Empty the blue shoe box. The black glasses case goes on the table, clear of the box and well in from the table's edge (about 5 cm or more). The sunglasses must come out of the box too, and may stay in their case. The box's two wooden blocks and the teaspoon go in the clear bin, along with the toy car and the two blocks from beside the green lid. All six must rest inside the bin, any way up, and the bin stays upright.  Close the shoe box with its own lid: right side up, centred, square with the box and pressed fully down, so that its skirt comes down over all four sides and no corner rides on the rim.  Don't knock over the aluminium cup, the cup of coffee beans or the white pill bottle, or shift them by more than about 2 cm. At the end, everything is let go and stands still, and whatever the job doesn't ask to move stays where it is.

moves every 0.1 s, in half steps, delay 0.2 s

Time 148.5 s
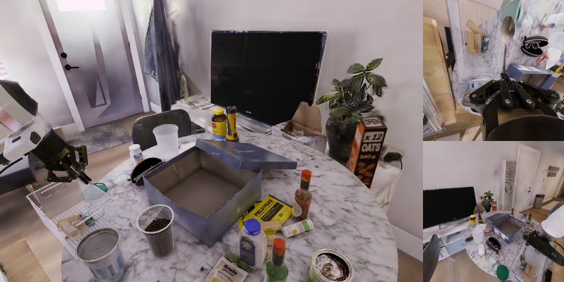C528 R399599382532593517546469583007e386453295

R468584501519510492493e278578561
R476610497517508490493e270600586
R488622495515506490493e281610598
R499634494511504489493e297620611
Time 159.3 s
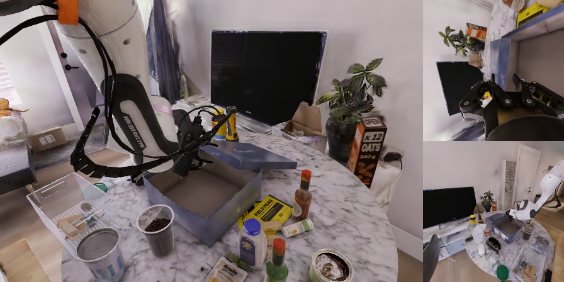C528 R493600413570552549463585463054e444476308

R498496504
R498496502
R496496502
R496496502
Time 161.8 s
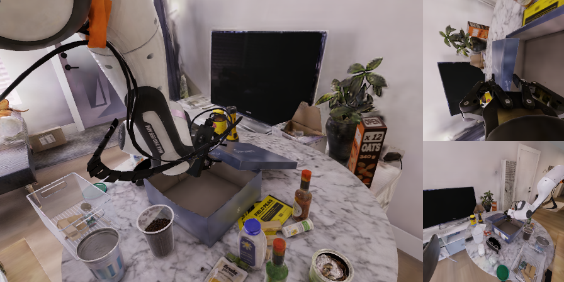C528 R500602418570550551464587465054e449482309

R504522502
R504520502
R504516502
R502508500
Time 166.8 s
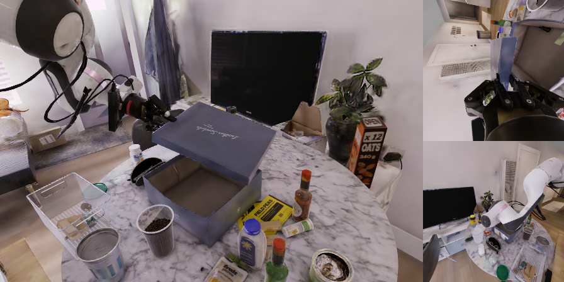C528 R462574419586535463470594518031e422489344

R472538483492530503490
R470538483492530503490
R470538483492530503490
R470538483491530505490
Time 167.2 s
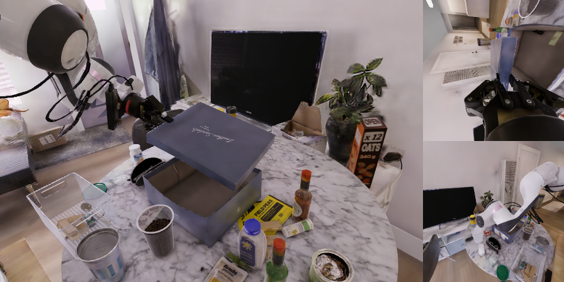C528 R459574419582535455473594523031e420493349

R476540481489524505490
R482538482489518505490
R488538479487514505490
R488536477487514505490
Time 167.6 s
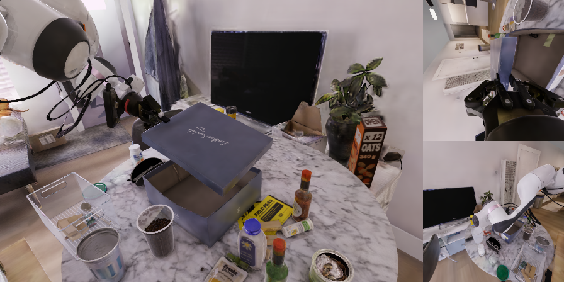C528 R456574420579535449475593526031e418497351

R490536477487512505490
R488534477489512505490
R490532483489510505490
R493524489494506503490
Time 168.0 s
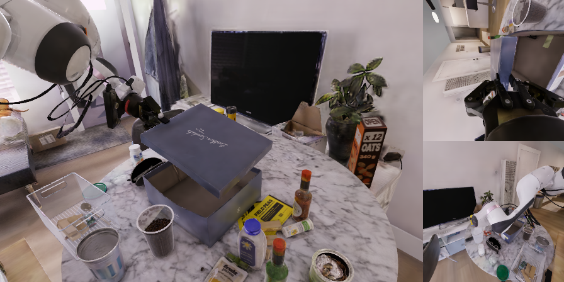C528 R456576419577535447475594525031e418499352

R496512496
hold
R502494500
R502492500
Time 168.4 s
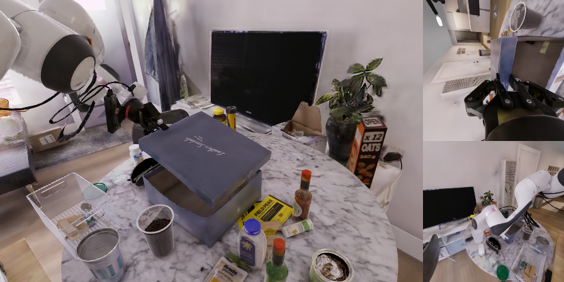C528 R455580417575534443475594523031e418502354

R502494500
R500494500
R500494498
R500494498
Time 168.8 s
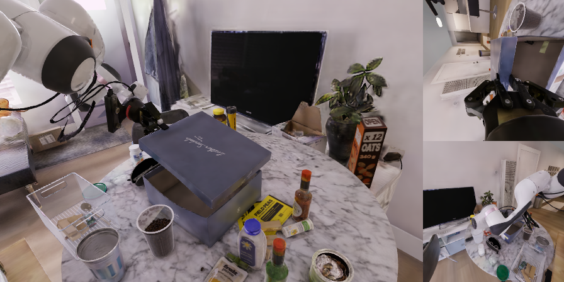C528 R455580417574534442475594523031e418503354

R500494498
R500494498
R500496498
hold
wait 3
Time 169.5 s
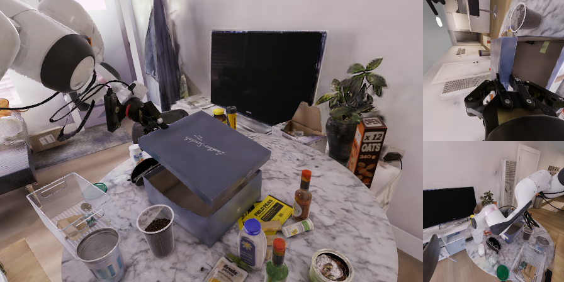C528 R455579417574534442475594523031e418502354

hold
R504502500
R504502500
R504502500
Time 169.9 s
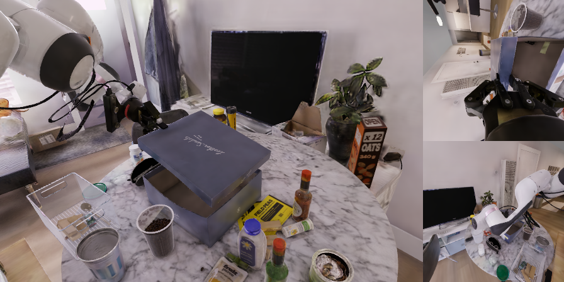C528 R454579417575534443475594523031e418502354

R504514498503500506490
R502524496507498511490
R502532498507498511490
R500534498505500507490
R496536500
R494538501
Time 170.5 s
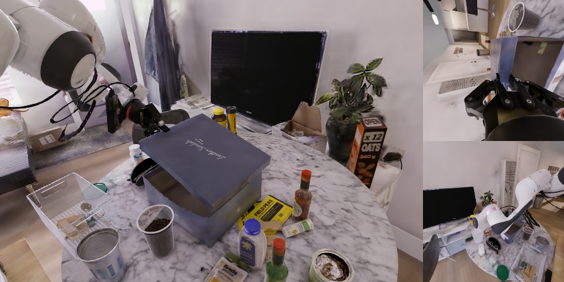C528 R455582417574537444471593524031e419501353

R492544503
R494550503
R496552504
R495548506504504498490
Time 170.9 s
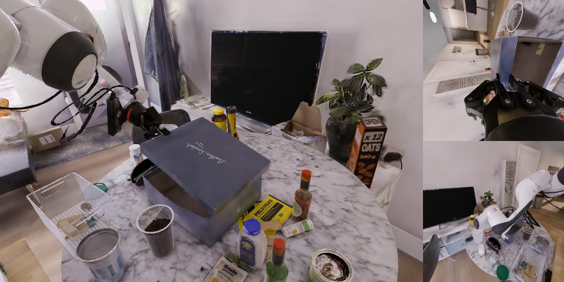C528 R455584416574538444469592523031e420502353

R495544506504502496490
R495540508506502497490
R495538510507502495490
R495536510507502495490
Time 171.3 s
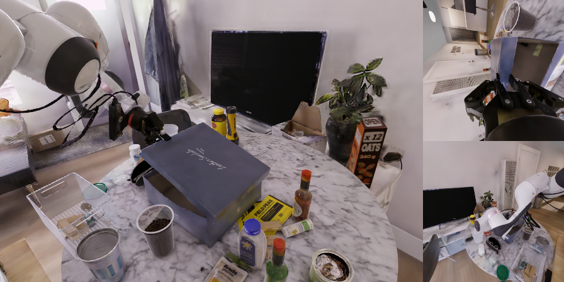C528 R455589415573539444468592522031e420503354

R495532512505502494490
R495526512505502494490
R495522514505502494490
R495518514507502495490
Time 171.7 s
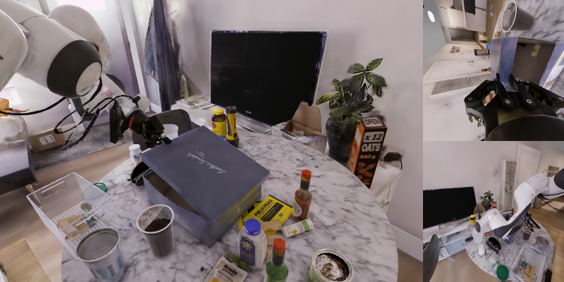C528 R455592415573539444468592522031e421505354

R495516514507502495490
R495516514507502495490
R497516514507502495490
R497514514505502494490
R499512512
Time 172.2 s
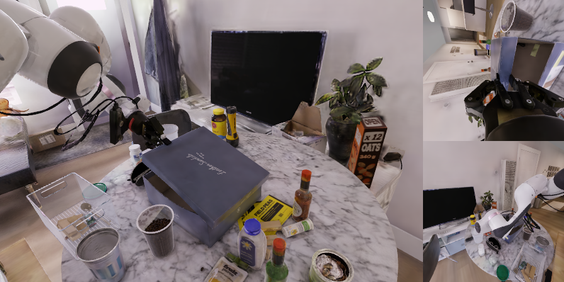C528 R455593415573539444468592523031e421505354

R501506510
R502502504
R504498500
R502494498
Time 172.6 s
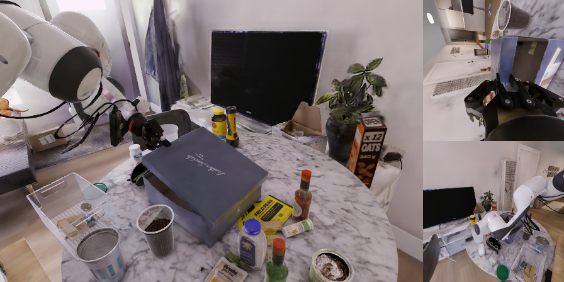C528 R454595417573539445470592525031e420507355

R500494496
R500494496
R498494496
R498496496
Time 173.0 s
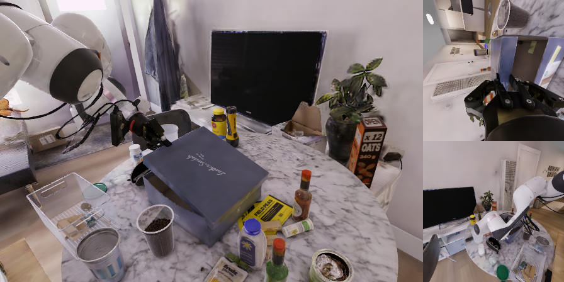C528 R455595417573539444470592526031e420508356

R498496498
hold
hold
hold
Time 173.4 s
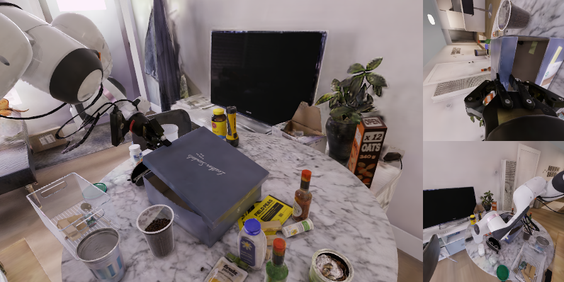C528 R455594417573539444471592526031e419508356

hold
R496508502496500498490
R491516505494498495490
R489526511491498493490
R488534515491498491490
R488538517489500491490
R488538517489500491490
R495528514491502493490
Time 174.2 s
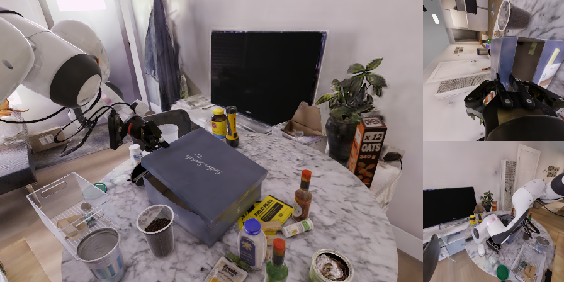C528 R452597417576533444475594522031e416512358

R497526514492502495490
R499522514492502495490
R499522514492502495490
R501518512494502497490
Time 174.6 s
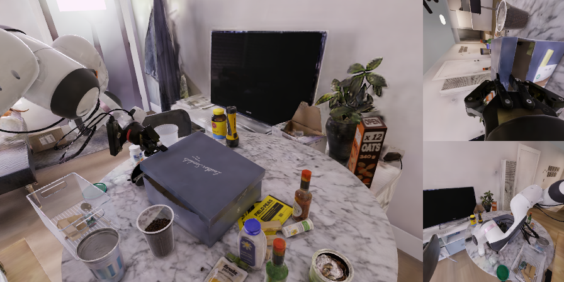C528 R450601419577529443478596519031e413518361

R499518510494502497490
R499518510492502497490
R499520510492502495490
R499520510492500495490
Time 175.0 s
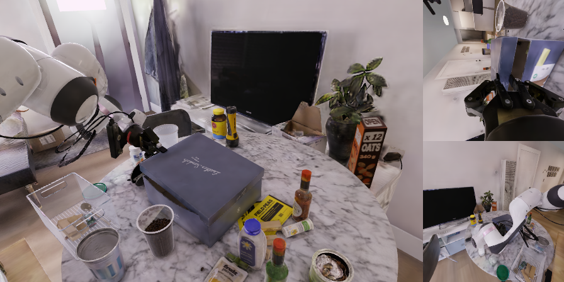C528 R450603420578526442480597517031e410522362

R499518508494500497490
R501514506
R504508504
R506506503
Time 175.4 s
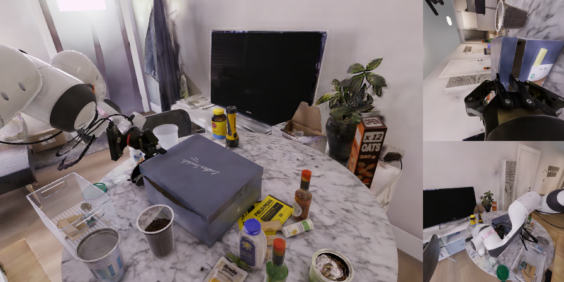C528 R449605421578523442483597515031e408525363

R508504503
R506506503
R506506503
R502506502
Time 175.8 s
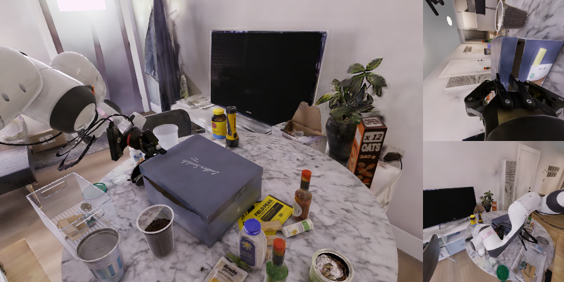C528 R449605421578523442483597515031e407526363

hold
hold
hold
hold
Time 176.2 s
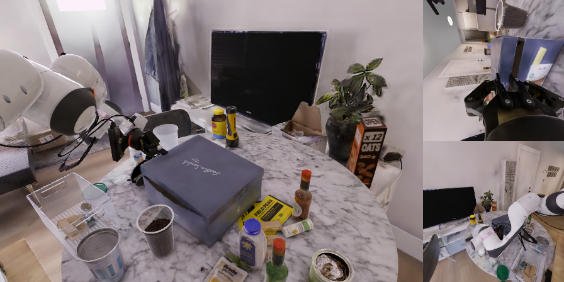C528 R449606421578522442482597514031e407528364

hold
hold
hold
R502498498500500500514
R502498498500500500508
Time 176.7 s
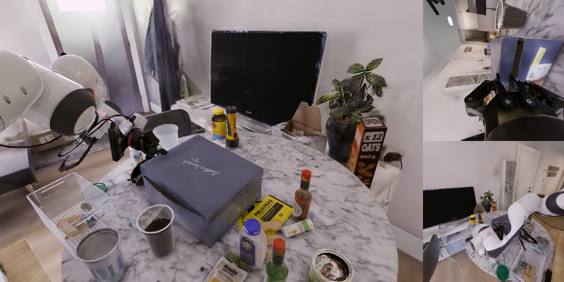C528 R449606421578522441482597514031e406528364

R502498498500500500508
hold
hold
hold
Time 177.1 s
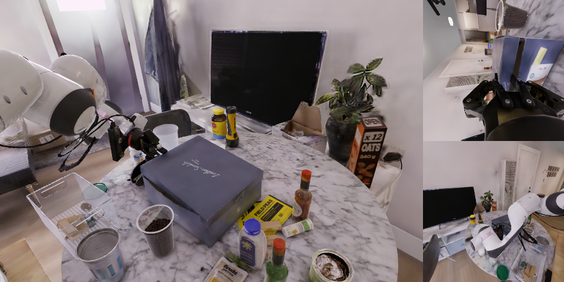C528 R449605421578522441483598513039e406528364

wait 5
R493502505504500504500
R487502511505500507500
R482502516507500509500
R478502520509500511500
R478504520509500513500
R476506518511502513500
R476508516511502513500
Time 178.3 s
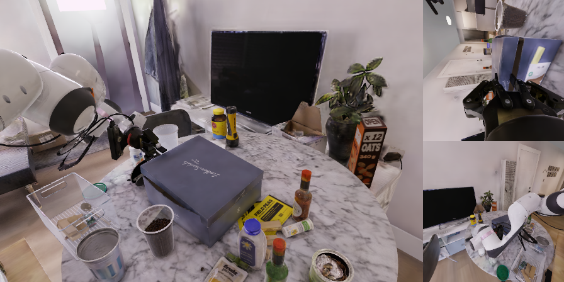C528 R448605423578524442481597515039e406527364

R476508514509502513500
R481510510507504511500
R485512505507504511500
R488512503505504509500
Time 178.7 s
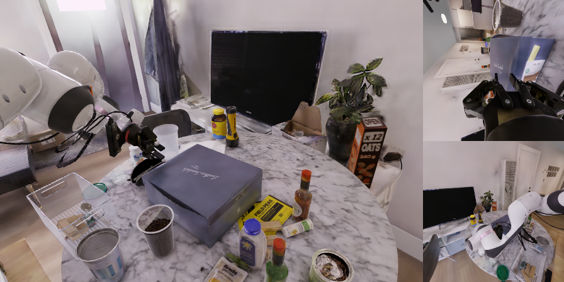C528 R446604425578528444478596518039e406526364

R488512501505504509500
R488512501503504508500
R488512501503504508500
R490508501503504506500
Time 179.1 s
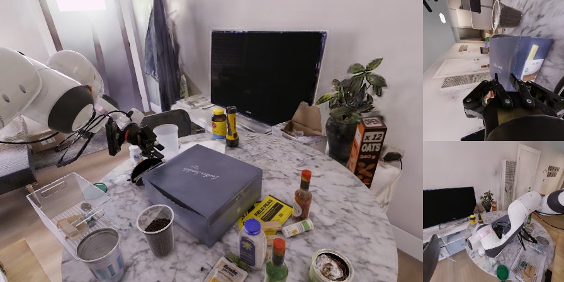C528 R446604425578529444477596518039e406526364

R494506499
R498504500
hold
hold
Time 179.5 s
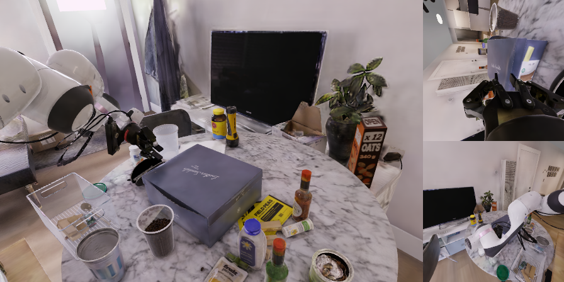C528 R444605426576532443475595520039e406526364

hold
hold
R522484480511500511490
R544468462520500524490
R572462449526500535479
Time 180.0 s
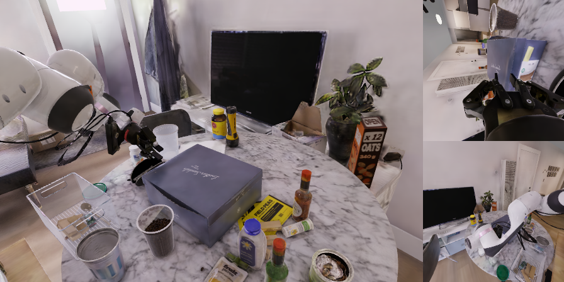C528 R445606426575533443474594520038e407525363

R591458439528500537488
R577464442523498527490
R571484439520496522484
R556500446518492520484
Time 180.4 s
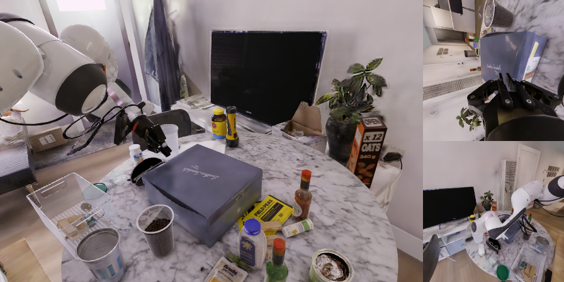C528 R454603423565554446458584533016e421512356

R549508453516492518487
R534504461511494513500
R523510468507494509500
R512514479504494504500
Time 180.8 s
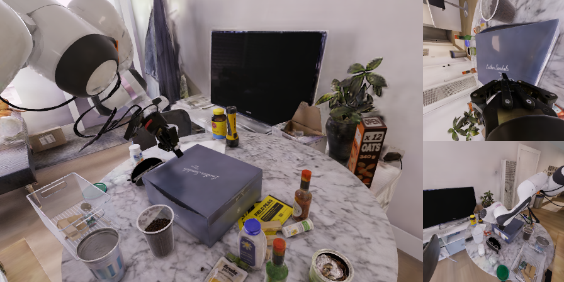C528 R465604417557567453448574542000e434501345

R506518485502492502500
R505514488502494502500
R505514490500494500500
R507512493
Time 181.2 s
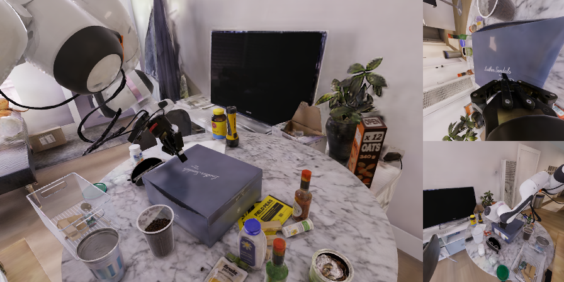C528 R467607414554571456444570544000e438499341

R507514495500496496500
R506512497498496496500
R506514497498496496500
R506518499498496496500
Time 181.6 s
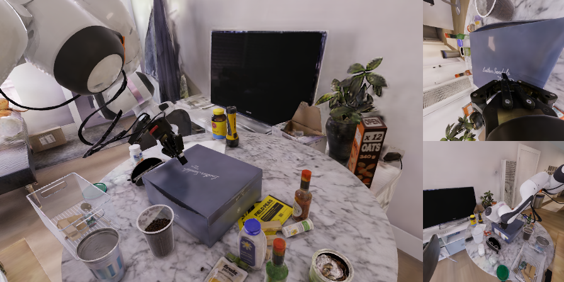C528 R467609414554572456443569544000e438499341

R506518501500496496500
R506514501501496494500
R506510501499496494500
R506506501499496494500
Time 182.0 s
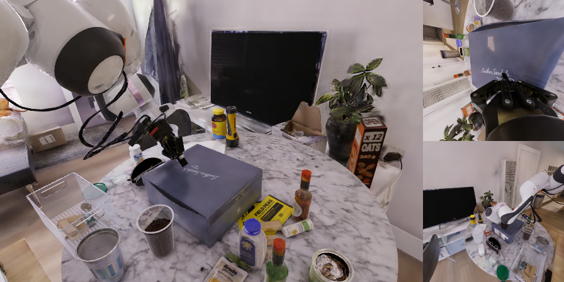C528 R467610413553572456443569544000e438500341

R506506501499496494500
R506504503499496494500
R506504503501496494500
R506502505501496494500
R504500504
